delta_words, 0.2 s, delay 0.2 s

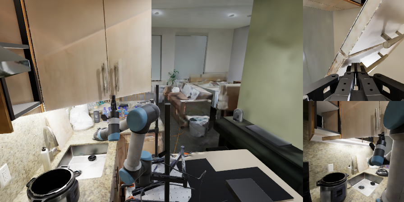R -272 297 1113, -8 -82 56, 10 -57 -82, 1. Camera 1042, 0 28 96, 100 0 0

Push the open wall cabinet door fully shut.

R left 109 away 92 tipnear 10 ccw 15 tipright 3 close 1
